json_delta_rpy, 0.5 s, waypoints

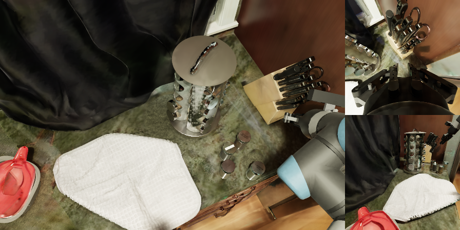R 515 -287 241, 54 -5 -84, -20 -98 -7, 30. Camera 171 69 939, 46 0 -89, 0 -100 0

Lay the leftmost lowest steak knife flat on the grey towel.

{"arm": {"position": {"x": 24.7, "y": -28.5, "z": 7.5}, "rotation": {"roll": 2.1, "pitch": -4.9, "yaw": 7.0}}}
